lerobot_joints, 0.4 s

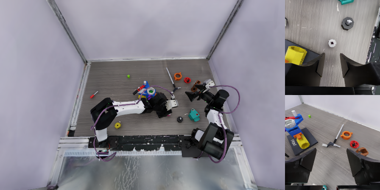R joints -29 63 23 28 -64 -12, 309 -301 175, 80 59 -9, 59 -81 1, 88. L joints -63 106 68 -8 11 12, 186 -122 75, 13 -69 -71, -98 -19 0, 45. Camera -164 11 956, 49 2 -87, -1 -100 -3
{"right_j1.pos": -29.1, "right_j2.pos": 63.0, "right_j3.pos": 22.7, "right_j4.pos": 28.1, "right_j5.pos": -64.2, "right_j6.pos": -11.9, "right_grip.pos": 99, "left_j1.pos": -63.4, "left_j2.pos": 105.6, "left_j3.pos": 68.1, "left_j4.pos": -8.5, "left_j5.pos": 11.1, "left_j6.pos": 11.5, "left_grip.pos": 51}

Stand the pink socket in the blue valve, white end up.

{"right_j1.pos": -29.1, "right_j2.pos": 63.0, "right_j3.pos": 22.7, "right_j4.pos": 28.1, "right_j5.pos": -64.2, "right_j6.pos": -11.9, "right_grip.pos": 100, "left_j1.pos": -65.0, "left_j2.pos": 107.5, "left_j3.pos": 68.5, "left_j4.pos": -5.9, "left_j5.pos": 5.3, "left_j6.pos": 6.4, "left_grip.pos": 52}
